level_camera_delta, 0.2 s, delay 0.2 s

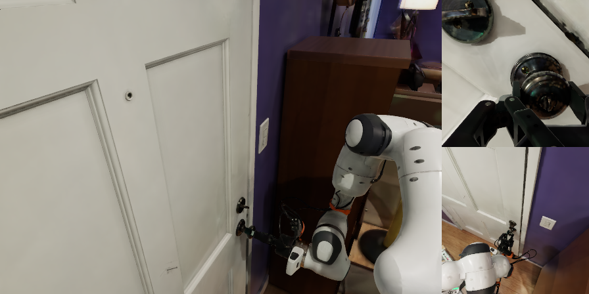R 81 809 730, -87 0 50, 33 75 57, 53. Camera 623, -2 51 86, 100 3 0

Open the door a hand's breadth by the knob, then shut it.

R488498509542500475460
